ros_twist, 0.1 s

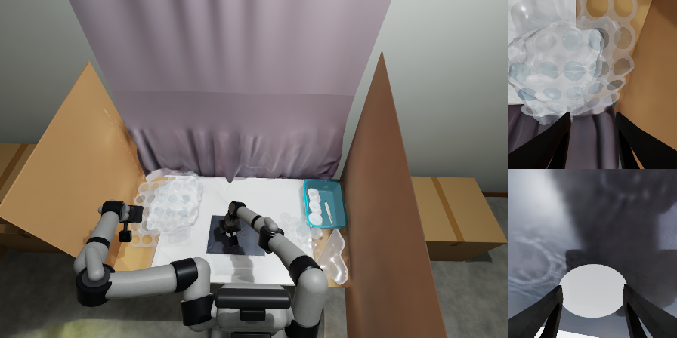R 419 106 29, 0 -1 -100, -25 97 -1, 53. L 376 497 308, 34 8 -94, -2 100 8, 40. Camera -103 13 1387, 56 -2 -83, 0 -100 2

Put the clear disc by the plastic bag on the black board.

right_twist: {linear: {x: 0.003, y: -0.009, z: -0.032}, angular: {x: 0.00, y: 0.00, z: 0.00}}
right_gripper: {position: 0.043}
left_twist: {linear: {x: 0.000, y: 0.000, z: 0.000}, angular: {x: 0.00, y: 0.00, z: 0.00}}
left_gripper: {position: 0.040}
